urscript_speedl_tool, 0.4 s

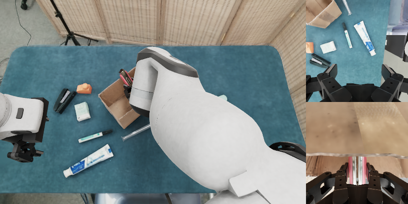R -90 705 361, -58 63 52, -68 -1 -74, 33. L -306 537 115, 1 100 0, 4 0 -100, 85. Camera 854, 0 93 37, 100 0 0

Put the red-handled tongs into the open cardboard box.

speedl(in_tool([0.002, -0.001, 0.003, 0.00, 0.01, 0.00]), a=5) # right
rq_move(37) # right
speedl(in_tool([0.000, 0.000, 0.000, 0.00, 0.00, 0.00]), a=5) # left
rq_move(0) # left
